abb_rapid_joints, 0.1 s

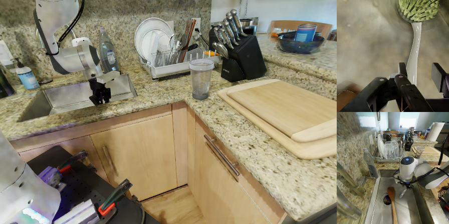R joints 13 36 22 -117 -30 139 -51, 457 303 77, -5 -16 -99, -96 -28 10, 39. Camera 44 -436 522, 66 51 -55, 57 -82 -7
MoveAbsJ [13.0,35.9,22.1,-116.8,-30.2,139.4,-50.9], vmax, fine, tool0;
g_MoveTo 39.1;

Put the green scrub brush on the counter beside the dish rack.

MoveAbsJ [13.5,36.9,22.0,-116.6,-29.9,139.6,-49.3], vmax, fine, tool0;
g_MoveTo 38.5;
